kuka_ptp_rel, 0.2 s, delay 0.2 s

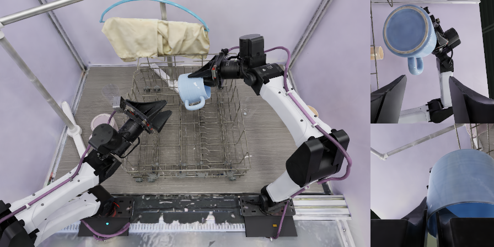R joints 17 93 90 -25 -53 81, 344 -28 360, 25 93 -28, -33 -20 -92, 9. L joints -39 51 26 35 1 -93, 245 64 329, 76 -62 17, -10 14 98, 66. Camera -112 -6 856, 50 1 -87, -1 -100 -1

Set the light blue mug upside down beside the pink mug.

R: PTP_REL {A1 0.74, A2 1.08, A3 0.29, A4 3.15, A5 -0.16, A6 2.55}
R: GRIP(0.0)
L: PTP_REL {A1 0.10, A2 0.13, A3 0.10, A4 0.07, A5 -0.02, A6 0.19}
L: GRIP(66.2)
